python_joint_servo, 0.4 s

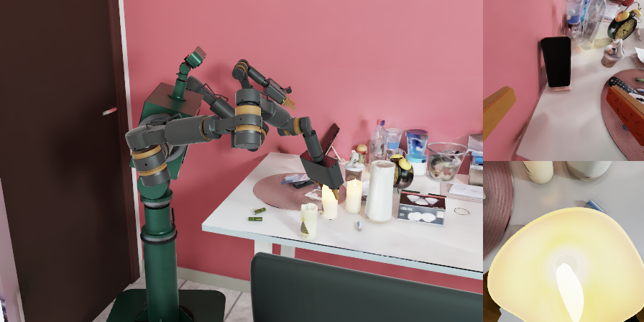R joints 33 66 145 92 89 -41 -146, 628 -229 123, 35 23 -91, 58 -82 2, 52. L joints -157 -95 117 -144 8 145 -20, 539 398 266, 78 0 -62, -2 -100 -2, 72. Base. Camera 378 -1813 812, -3 94 -34, 100 3 0
right.servo_j([0.578, 1.146, 2.538, 1.603, 1.559, -0.722, -2.549])
right.gripper.move(0.052)
left.servo_j([-2.745, -1.651, 2.050, -2.514, 0.139, 2.524, -0.343])
left.gripper.move(0.072)
base.move(0.000, 0.000, 0.000)

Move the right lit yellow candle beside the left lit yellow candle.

right.servo_j([0.432, 1.359, 2.639, 1.278, 1.598, -0.786, -2.605])
right.gripper.move(0.012)
